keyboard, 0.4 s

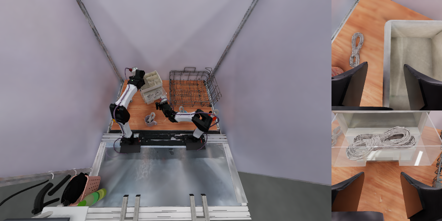R -47 762 496, -45 10 89, 89 0 45, 61. L -258 680 656, -39 52 76, 89 0 46, 62. Camera 936, 2 88 47, 100 -2 0

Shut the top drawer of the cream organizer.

R> a19 r1 w27 q1 x57 L> r1 x62
